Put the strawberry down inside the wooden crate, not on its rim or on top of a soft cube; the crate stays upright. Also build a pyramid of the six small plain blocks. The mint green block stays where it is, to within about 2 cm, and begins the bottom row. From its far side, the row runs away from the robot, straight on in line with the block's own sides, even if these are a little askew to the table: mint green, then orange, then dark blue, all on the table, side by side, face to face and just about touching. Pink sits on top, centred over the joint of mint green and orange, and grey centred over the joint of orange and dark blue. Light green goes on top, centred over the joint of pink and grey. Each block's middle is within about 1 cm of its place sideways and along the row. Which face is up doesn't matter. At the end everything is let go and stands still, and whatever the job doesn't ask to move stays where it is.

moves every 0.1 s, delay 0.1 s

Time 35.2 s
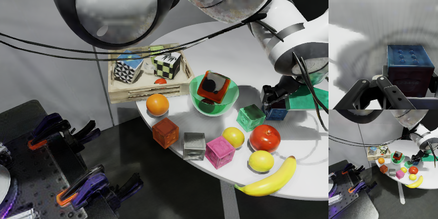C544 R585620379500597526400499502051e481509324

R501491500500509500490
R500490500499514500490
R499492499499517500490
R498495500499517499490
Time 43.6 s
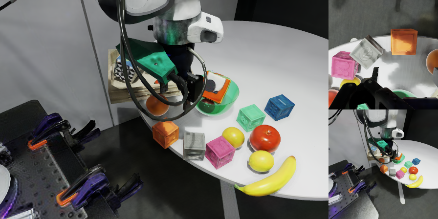C544 R503592353501600500434500575075e431442318

R490512497
R493512498500499501500
R495512498
R496510498
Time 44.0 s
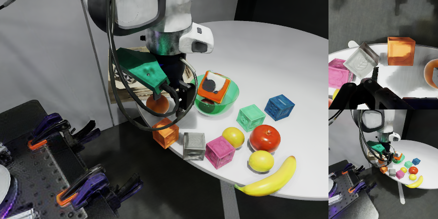C544 R499597352500600500433500574075e433443320

R497505499
R497505499500499500500
R498507499
R499508499
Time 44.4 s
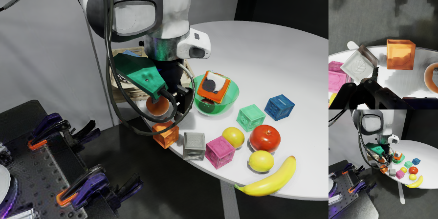C544 R499599352500600500432500573075e434444321

R499508499
R499504499
R499502499
hold
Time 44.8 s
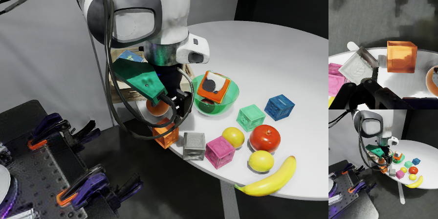C544 R499601352500600500432500573075e436445322

hold
hold
hold
R499515500500501500500
R499526501
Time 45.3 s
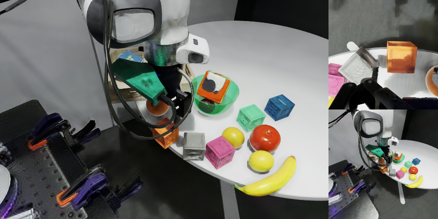C544 R498602352500600500433500574075e437446323

R501523501
R502517502
R501512501500501501500
R500518500
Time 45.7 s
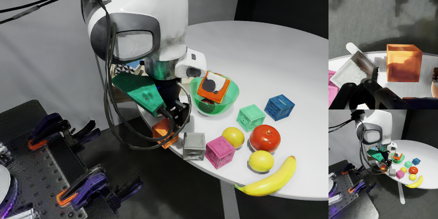C544 R498611352499600500433500574075e443451328

R501516501
R501506501
R500504500
R500505500
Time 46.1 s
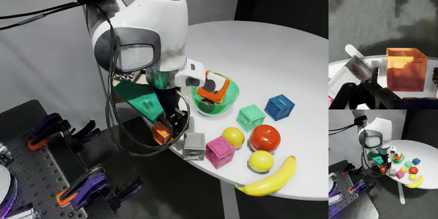C544 R498616352499600499433500575075e446454330

R500508500
R501508501
R501507500
R501505500
